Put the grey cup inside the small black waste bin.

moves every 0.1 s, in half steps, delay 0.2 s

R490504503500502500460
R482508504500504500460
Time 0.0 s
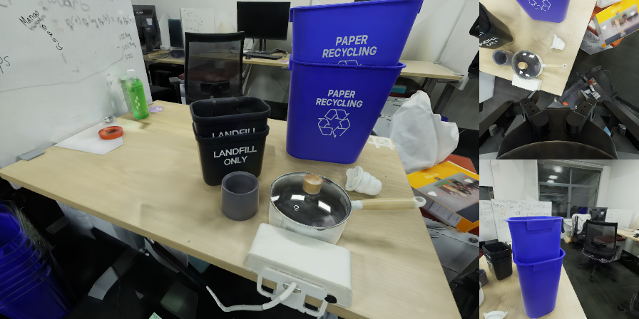C534 R585518318499600502600501493085

R454520512500512500460
R430530520498518499490
R393546529498532499471
R365560536497542497484
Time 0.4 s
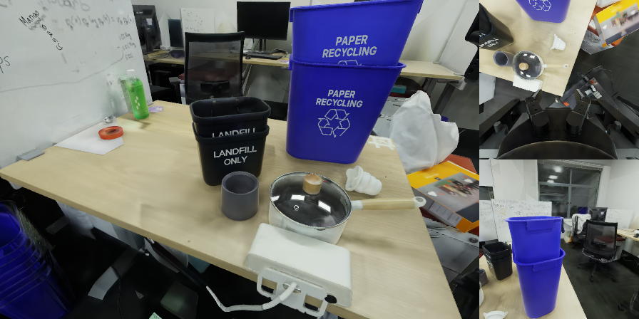C534 R581520320499600502599501489052

R342574541497554497500
R328584545497564497500
R321592546497570497500
R319596546497576497500
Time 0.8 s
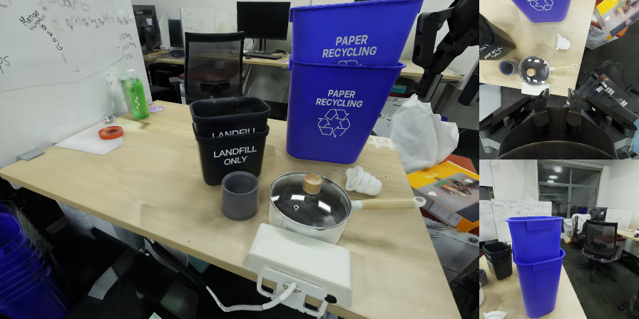C534 R566526324500600501596500472042

R320604544497578497500
R322608545497580497500
R324614543495578496500
R327620542495578496500
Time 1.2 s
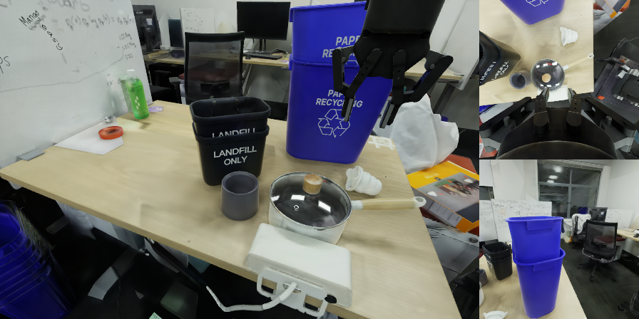C534 R545538330501600499582499443042

R331630541495574496500
R336636539497570497500
R352640536497562497500
R366640532497556497500
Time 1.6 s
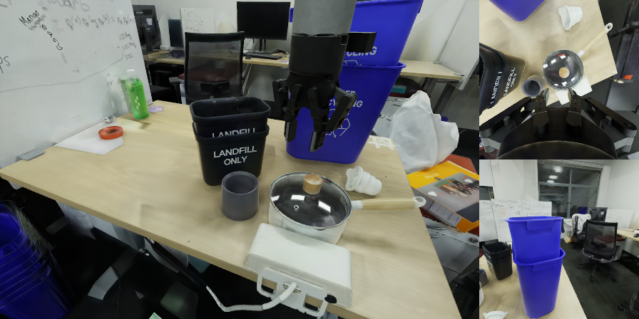C534 R524552336502600497560497420042

R390630526498544499500
R411618520498536499500
R437594512498524499500
R455572508498516499500
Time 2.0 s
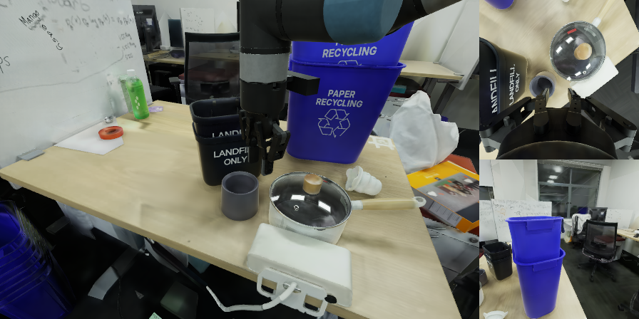C534 R508569340502600496540496408042

R473548504498510499500
R485530501
R492518499
R495510496
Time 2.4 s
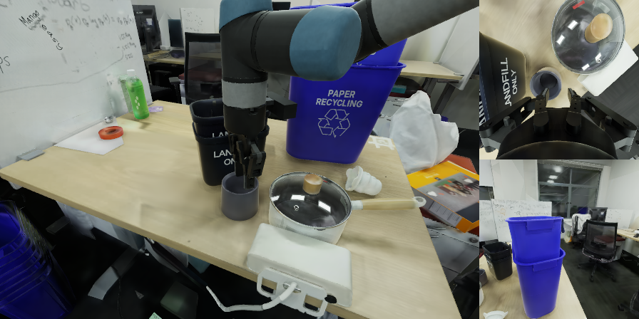C534 R504575341502600495535495406042

R497506497
R499504497
hold
hold
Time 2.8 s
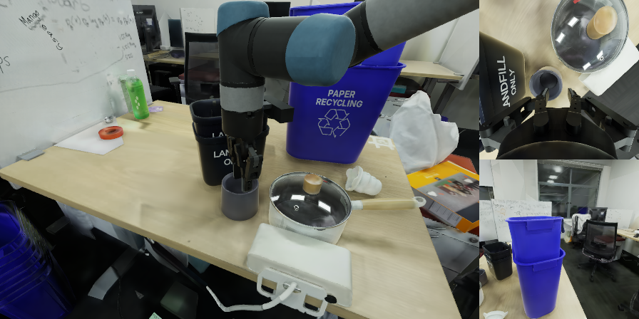C534 R503576341502600495534495406042

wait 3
R507504498
R511510498
R514530496
R518548498
R515560499
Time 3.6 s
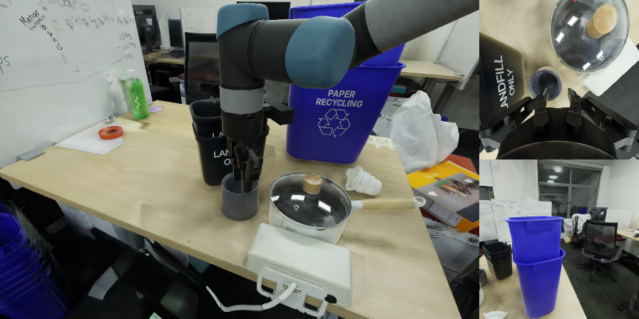C534 R504577341502600495534495406042

R513568498
R509560499
R506550500
R506534500
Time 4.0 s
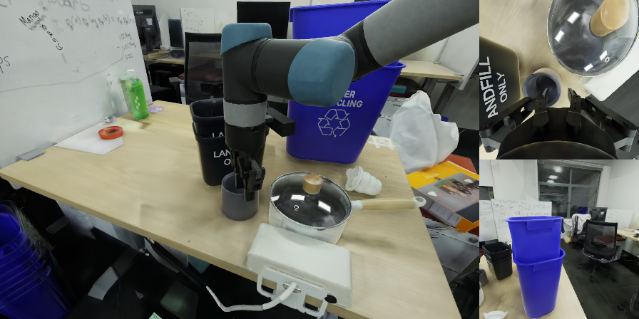C534 R505584340502600495535495406042

R506522502
R506514502500500500460
R504508501500500500460
R504506501500500500460
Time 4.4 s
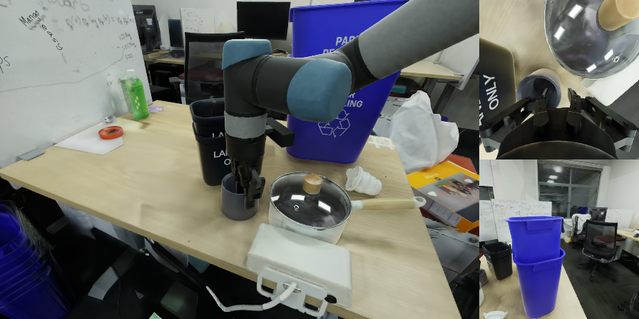C534 R505588340502600495535495406042

R504504501
R504502501500500500472
R502500501500500500485
R502500501500500500491
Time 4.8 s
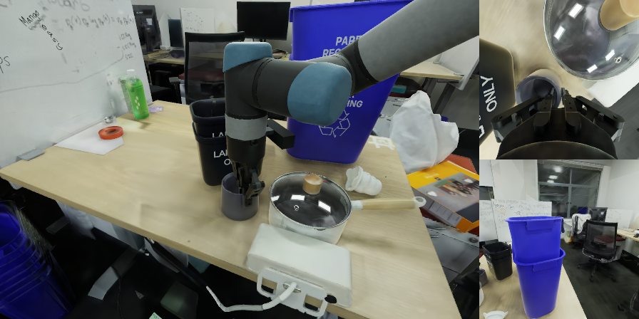C534 R505588340501600495535495406009

R502500501501500498491
R502500501501500498491
hold
hold
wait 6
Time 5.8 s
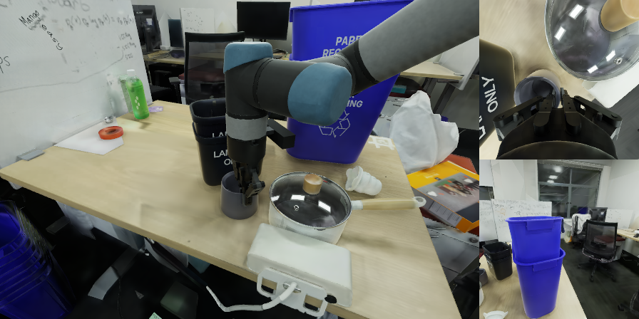C534 R506588340502600495535495406009

R499492496
R498484495
R495462490
R492442487
R489430483500490500491
R487424483500478500491
R486412480501458498491
R485400476501442498491
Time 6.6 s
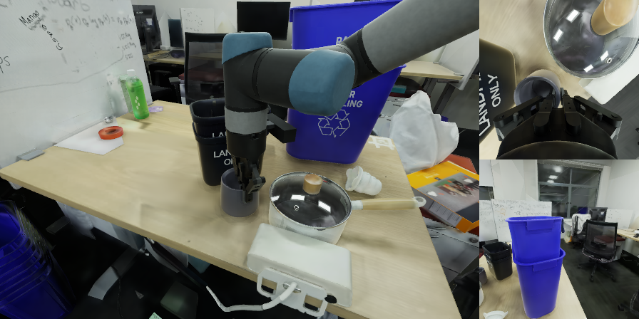C534 R505583339503600495536494407009

R486380474501426496491
R485362470501416496491
R487346470501410496491
R488336473501406496491
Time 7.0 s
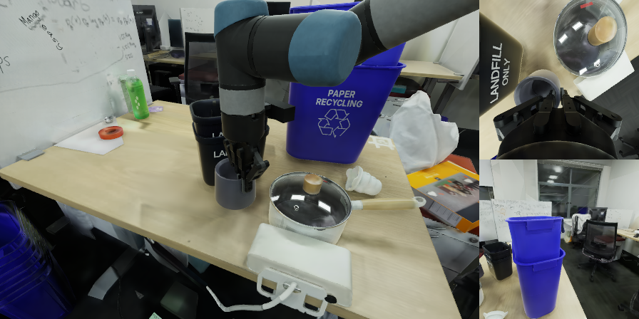C534 R504572336505600495558493419009

R493326483501406496491
R496320492503406497491
R499318515503410497491
R501318534503412497491
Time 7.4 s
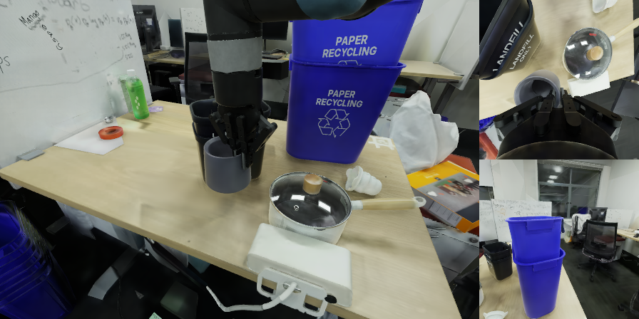C534 R503554334508600498584492447009

R503328566501416496491
R504340594501420496491
R503366626501424496491
R501390651501428496491
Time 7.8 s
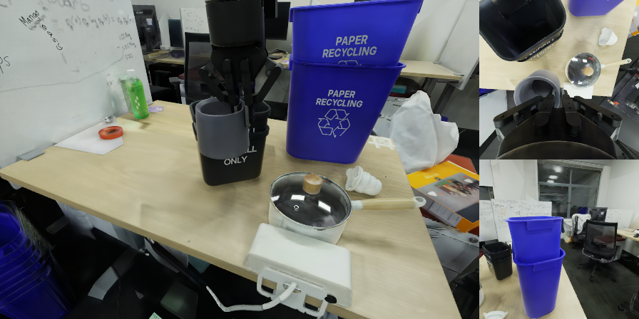C534 R503534340510600502598491480009

R498424666501436498491
R495450676501442498491
R491478668501452498491
R488496657501460498491
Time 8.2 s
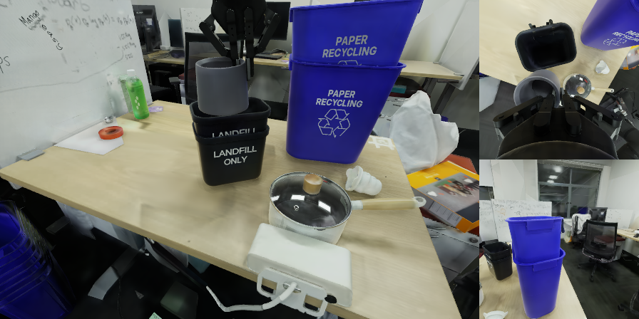C534 R503522358510599505599490509009

R489508631501470498491
R488514610501476498491
R491514582501484498491
R493512559500488500491
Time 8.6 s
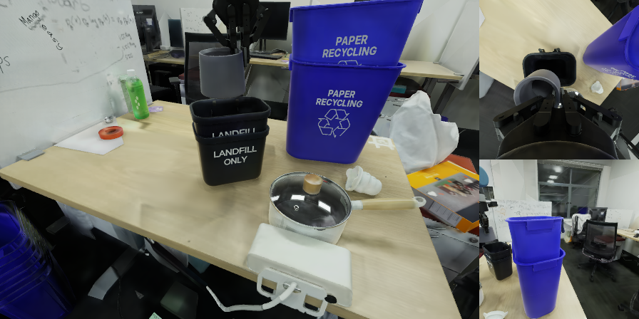C534 R501522376510599506596489525009

R496506537502494501491
R497502520
R499498510
R498496506
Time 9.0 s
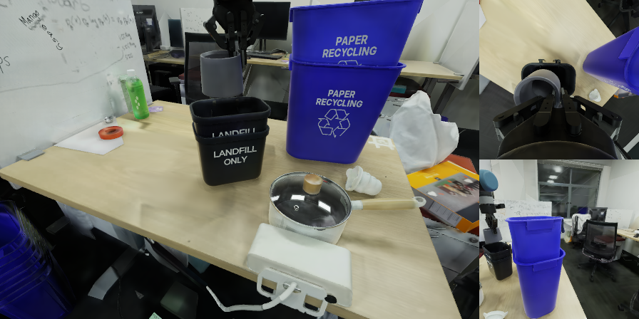C534 R501525383510599507595489529009

R499494502
R499494502
R500494500
R500494500
R498494499
R498496499
R498496499
hold
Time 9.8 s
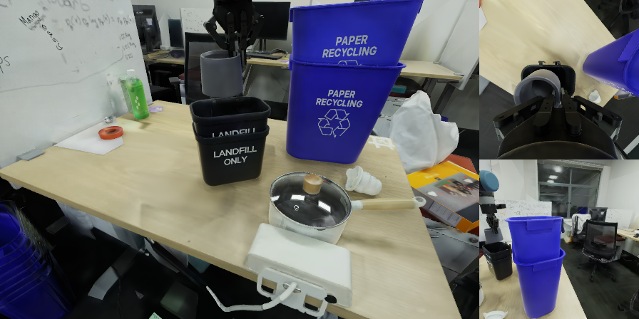C534 R501524383509599508595489529009

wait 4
R501508496
R500516494498502499491
R501540492
R501560490500504500491
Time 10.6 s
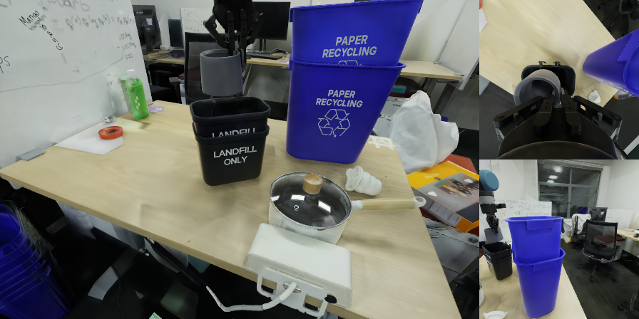C534 R501524383509599508595489529009

R501588492
R500608494
R499624496
R501632498
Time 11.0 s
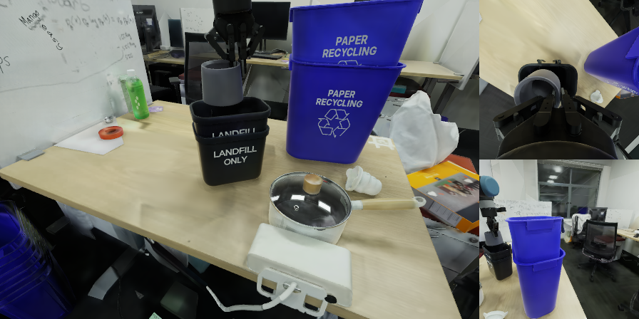C534 R501532382510599507595489528009

R501640498
R501644498
R501644498
R501642498
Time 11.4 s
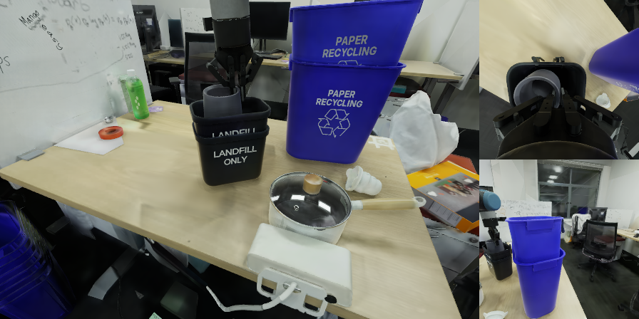C534 R501548382509599508596489527009

R501628498
R501614498
R501594498
R501576498
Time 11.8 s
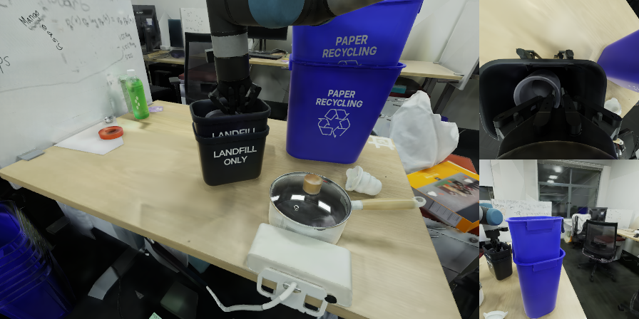C534 R501563382509599508596489527009

R501558498
R501544498
R501530498
R501520498
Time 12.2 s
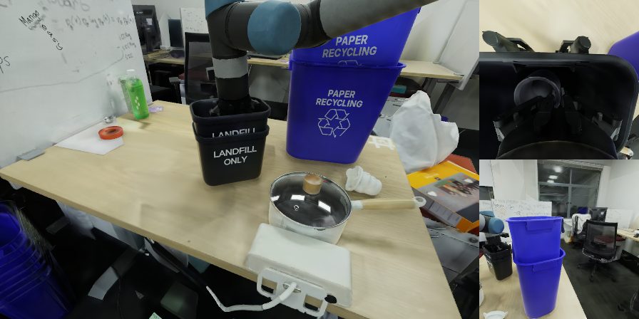C534 R501571382509599508596489527009

R501514498
R501510498
R501508498
R501506498
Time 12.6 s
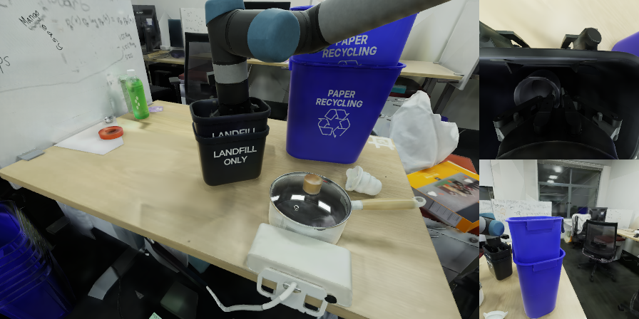C534 R501573382509599508596489527009

hold
hold
hold
hold
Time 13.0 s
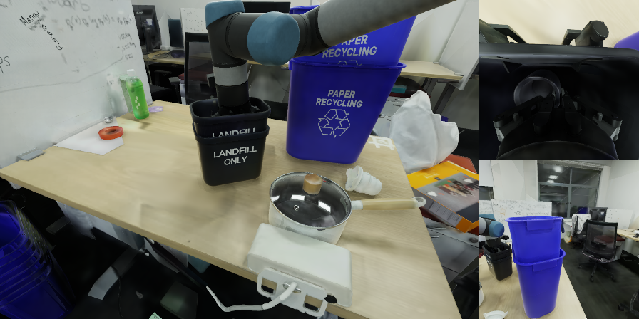C534 R501574382510599507595489527009

hold
R499498502500500500519
R499498502500500500519
R499498502500500500519
R499498502500500500519
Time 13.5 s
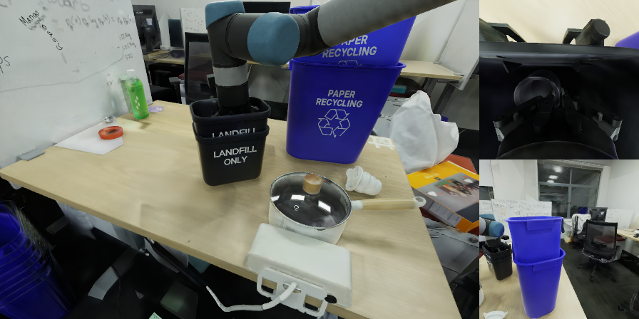C534 R501574382510599507595489527009

R500498500500500500510
hold
hold
hold
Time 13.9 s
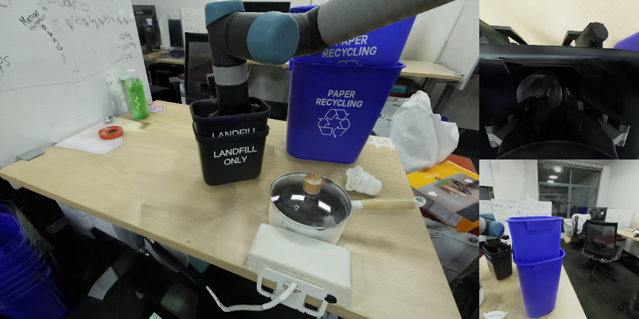C534 R501574382510599507595489527028

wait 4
R500492500
R500484500
R500462500
R500440500
R499406502
R499378502
R499356502500500500540
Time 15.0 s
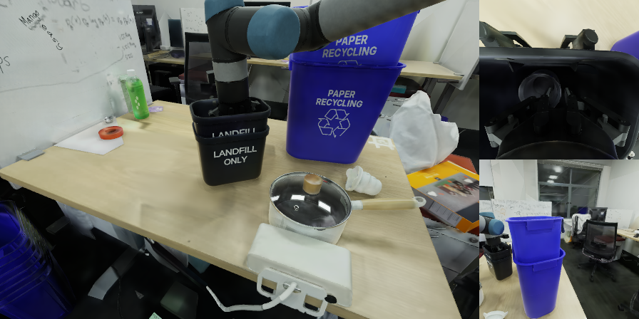C534 R501569382510599507595489527028

R499340502500500500540
R500342500500500500540
R500348500500500500540
R500366500502500501540
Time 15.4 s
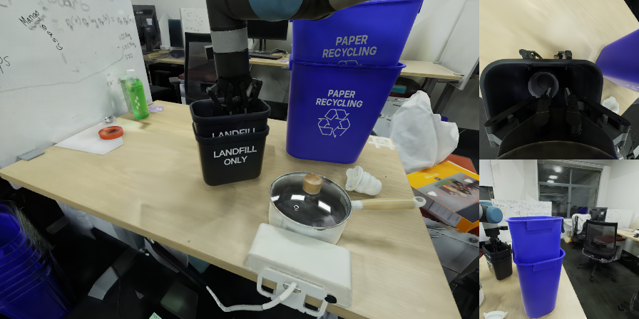C534 R501553382510599507595488528042

R500384500502500501530
R500412500502500501517
R500432500502500501516
R500456500
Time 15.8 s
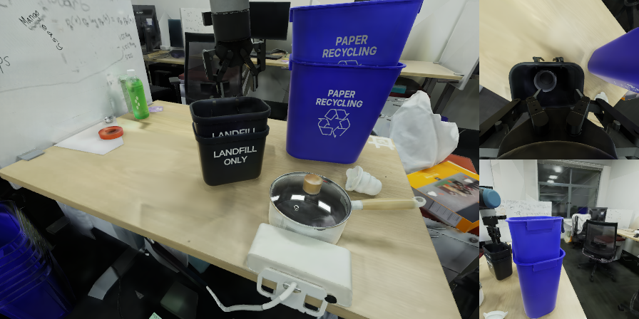C534 R501538382510599507595488528081

R500472500
R500482500
R500488500
R500490500
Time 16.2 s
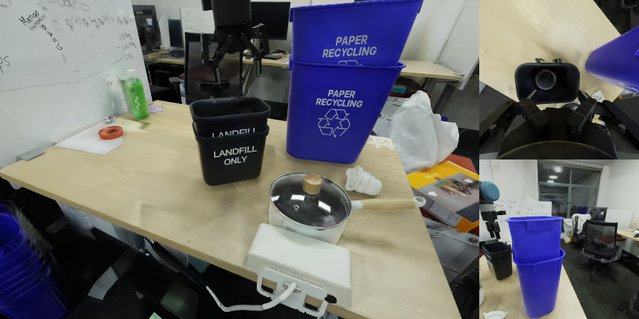C534 R501534382510599507595488527085

R500492500
R500494500
hold
hold
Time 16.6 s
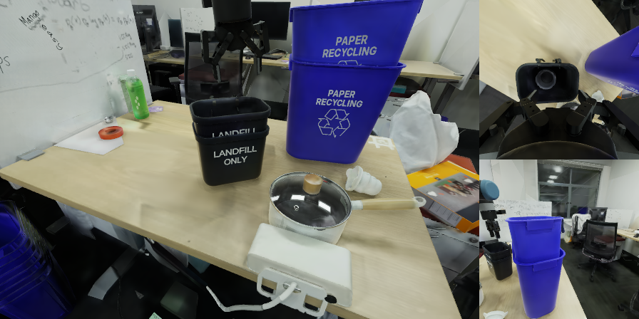C534 R501532382510599508595488527085

hold
hold
hold
hold
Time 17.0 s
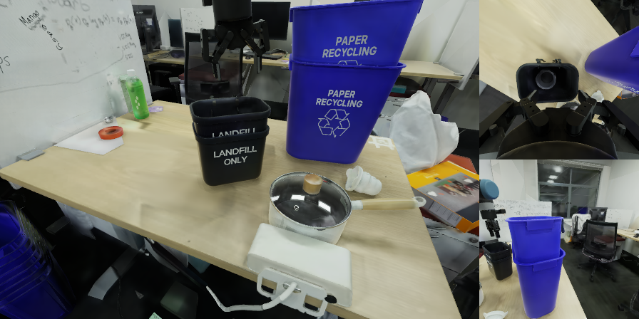C534 R501532382510599508595488527085

hold
hold
hold
hold
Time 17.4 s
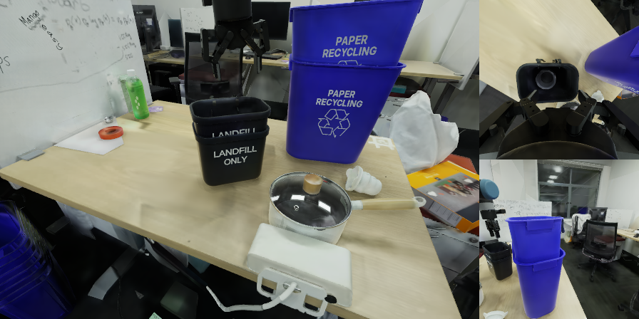C534 R501532382510599508595488527085

hold
hold
hold
hold
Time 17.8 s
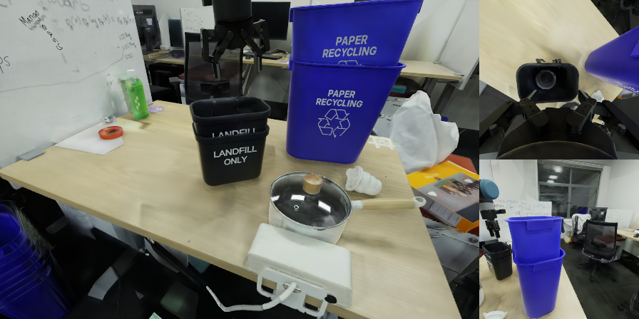C534 R501532382510599508595488527085

hold
hold
hold
hold
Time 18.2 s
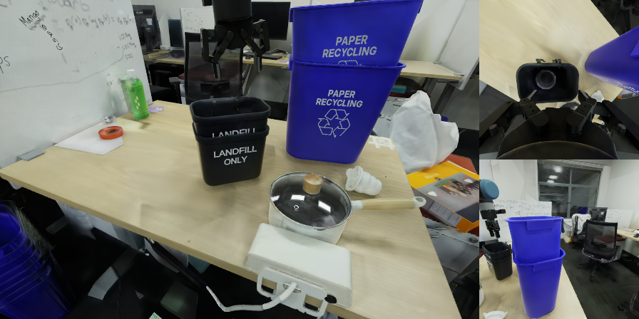C534 R501532382510599508595488527085

done
